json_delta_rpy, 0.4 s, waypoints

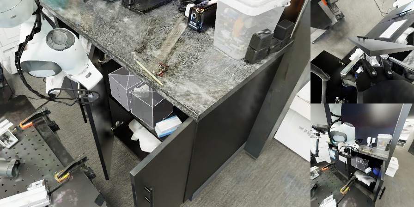R 529 132 320, 25 32 -91, 51 76 40, 44. Camera 261 -601 1028, 43 53 -73, 78 -62 0

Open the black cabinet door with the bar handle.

{"arm": {"position": {"x": -19.6, "y": 17.8, "z": -0.2}, "rotation": {"roll": 2.0, "pitch": 0.9, "yaw": -4.8}}}
